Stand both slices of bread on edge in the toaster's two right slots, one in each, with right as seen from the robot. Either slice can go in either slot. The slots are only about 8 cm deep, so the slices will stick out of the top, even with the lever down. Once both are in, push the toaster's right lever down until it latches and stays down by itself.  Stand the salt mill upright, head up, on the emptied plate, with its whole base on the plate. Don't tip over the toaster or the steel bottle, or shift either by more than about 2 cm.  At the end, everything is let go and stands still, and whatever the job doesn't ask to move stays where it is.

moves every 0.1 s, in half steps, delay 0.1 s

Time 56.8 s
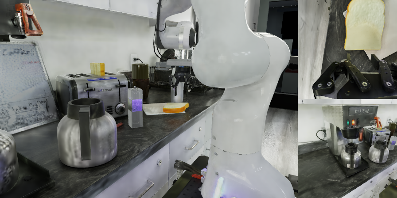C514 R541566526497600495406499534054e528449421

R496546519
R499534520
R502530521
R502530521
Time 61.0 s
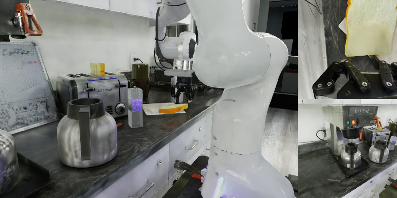C514 R542576517495600493419500559054e525450421

R498498479503520498500
R499498481503520498500
R499496481503520498500
R498496479503522498500
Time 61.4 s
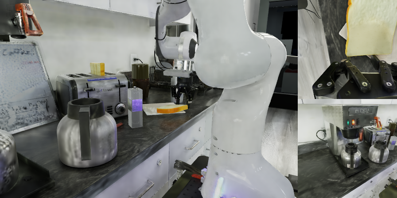C514 R542576515494600494425500566054e525448418

R498496479503522498500
R498496482502518499500
R498496489502512499500
R498496494502508499500
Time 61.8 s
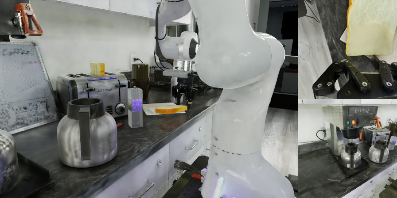C514 R541576512494600494430500572054e525447417

R499496498502506496500
R500496500502504496500
hold
hold
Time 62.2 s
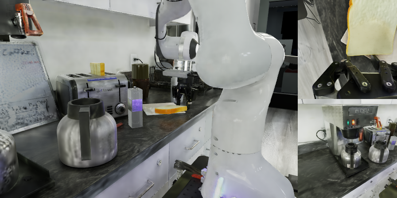C514 R541576511494600494431500573054e525447416

R499496503
R499496503
R501496502
R504498502
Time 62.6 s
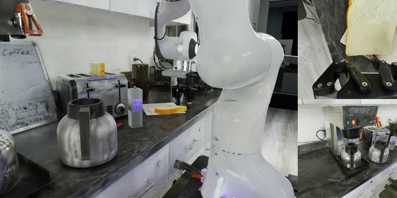C514 R541576511495600495432500573054e524447416

R503498501
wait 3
R502468499
R502436499
R498424489501492497500
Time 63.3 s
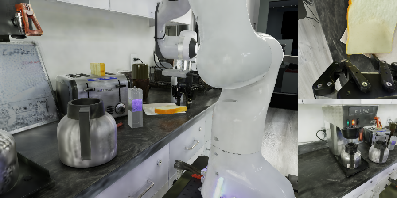C514 R542574512496600496432500573054e524446415

R493424478501486494500
R488444457502474489500
R485462442503464483500
R483478436505460479500
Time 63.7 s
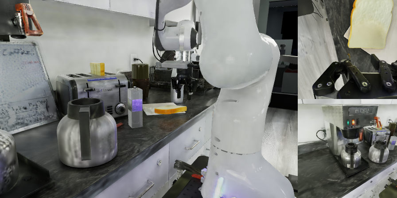C514 R542564511501600498426502567054e527441408

R485488438508458480500
R486492440510458479500
R488492443511456481500
R489490445509456482500
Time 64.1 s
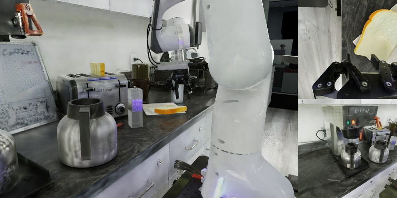C514 R540562502515599503414511549054e530435399

R489488447510458483500
R488486450510458483500
R486484451510458486500
R484486455510458486500
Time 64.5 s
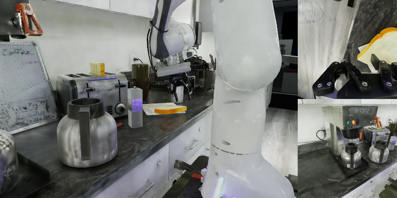C514 R539562493528595514407524526054e540430391

R485484457510458486500
R488484465510460486500
R490482468509460484500e588496469
R496480473508462480500
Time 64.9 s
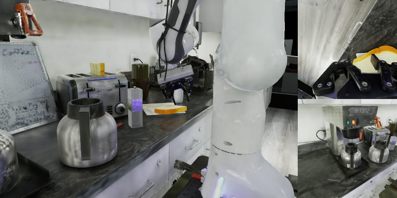C514 R536562487531592525405530507054e552428387

R505476479510462476500
R510478486511464473500
R513478491513464472500
R515480494513464472500
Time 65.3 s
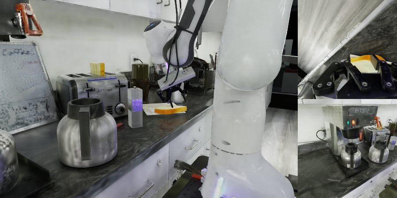C514 R532562481532587538410540485054e560428384

R516482499511464471500
R516482502513464469500
R516482506513464469500
R515484512516464470500
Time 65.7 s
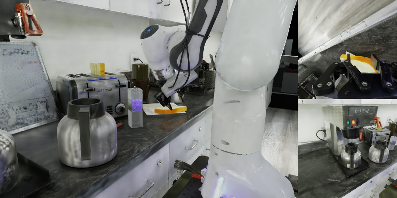C514 R529563478532582548419550469054e562428383

R516484516516466470500
R515486519518466469500
R513486523516466467500
R512488528516464467500
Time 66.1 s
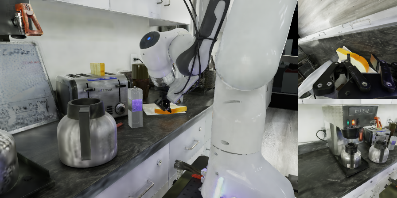C514 R527564476528575560434560456054e562428382

R512490533516464467500
R511494538519464468500
R511496541519464468500
R508498543519464468500
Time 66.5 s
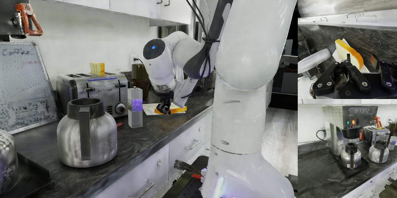C514 R525565476522569570452570446054e560428382

R503500544518464466500
R500500543521464467500
R497502546521464467500
R502498542518476473500
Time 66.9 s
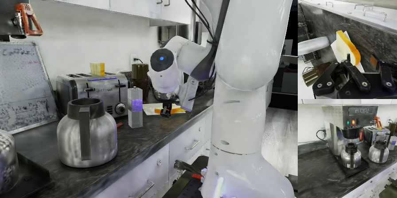C514 R522567477512561578476578442054e555428384

R500496543518478476500
R499494544518476476500
R500492546519476478500
R500492546519476478500
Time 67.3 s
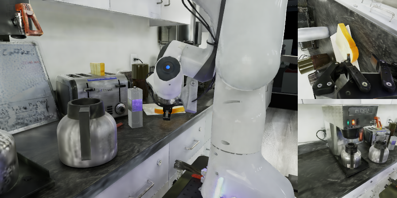C514 R521568478505558581491581443054e550428386

R497494546519474478500
R496494544519476478500
R499492542517484482500
R502490539515492487500
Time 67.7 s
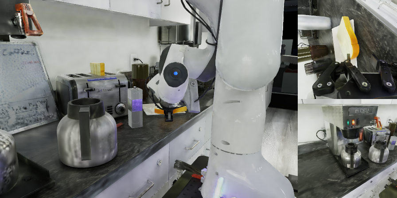C514 R519569479499555584505584445054e546428387

R504486538513498491500
R507484539513500494500
R507482539513502494500
R507482539511502495500
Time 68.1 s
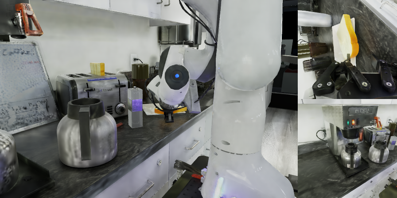C514 R519569480498553585507584447054e544429387

R505486533508502494500
R504492524505502497500
R504496517
R503500508
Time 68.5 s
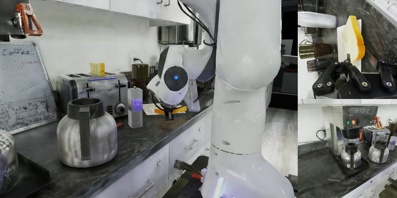C514 R519568483500550586508586450054e542429388

hold
hold
hold
R503500498
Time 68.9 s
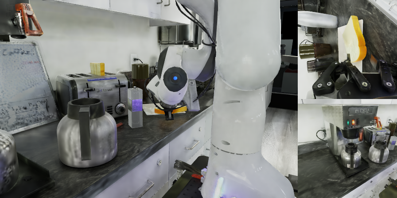C514 R519568484500550587509586450054e541429388

R503500498
R503500498
R503500498
hold
hold
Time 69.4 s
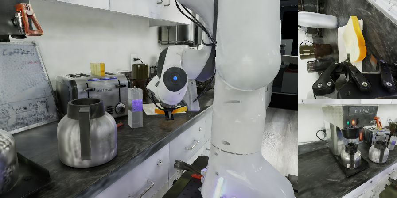C514 R520568484500550587508586450054e541429388

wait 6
R503506508
R508514519499502503500
R508514519
R505516528
R498518533
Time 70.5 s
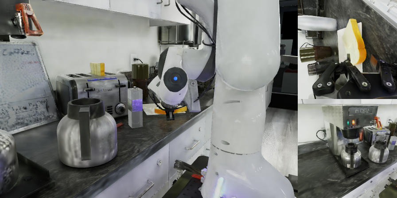C514 R521568485502550587505586450054e540430389

R496518534
R496516529
R496516529
R496514529
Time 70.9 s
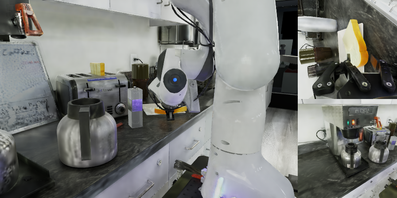C514 R522570488502550587505587450054e535431390

R496512529
R496512529
R495512525
R493510519
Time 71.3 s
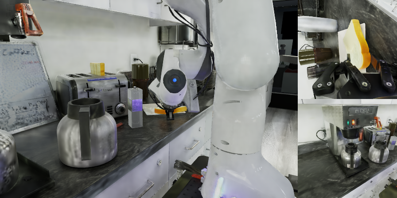C514 R522570491502550587505587450054e532432391

R495510513
R493510512
R494508509
R494508509
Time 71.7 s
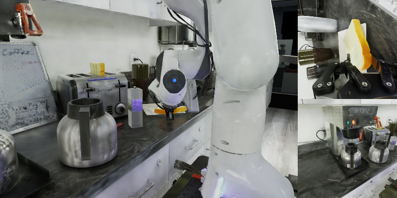C514 R522570492502550587505587450054e531432392

R496506508
R497506507
R498504504
hold
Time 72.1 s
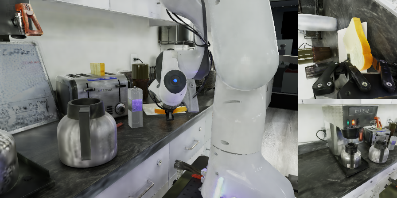C514 R521571493501550586506586450054e529433392

hold
hold
hold
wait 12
R501498497500500500460
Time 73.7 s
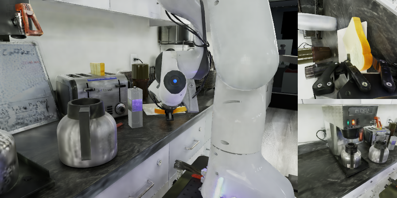C514 R521571493501550586506586450054e528433393

R501498497500500500460
R503500498500500500460
R503500498500500500460
R503500498500500500468
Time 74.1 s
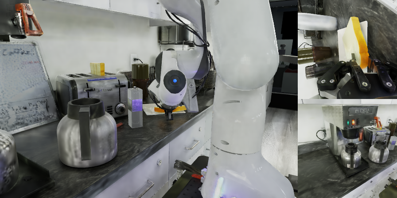C514 R521571493500550586506586450027e528433393

R503500498500500500478
R503500498500500500483
R505502497499500498484
R505502497499500498484
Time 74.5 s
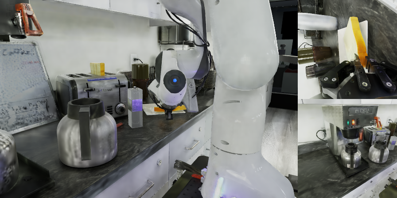C514 R521571493500550587506586450016e529433393

R505502497
R505504497
R505504497
R505504497
R505504497
R505504497
R505504497
